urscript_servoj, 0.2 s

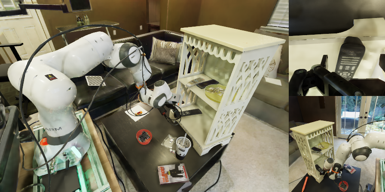R joints 25 78 -16 -86 14 186 23, 708 98 144, 44 -9 -89, 21 98 0, 83. Camera 83 -487 912, 41 70 -59, 86 -52 -2
servoj([0.4348, 1.3610, -0.2826, -1.4960, 0.2487, 3.2453, 0.4014])
rq_move(0)

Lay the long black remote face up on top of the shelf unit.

servoj([0.3994, 1.4908, -0.2867, -1.3051, 0.2393, 3.1973, 0.4027])
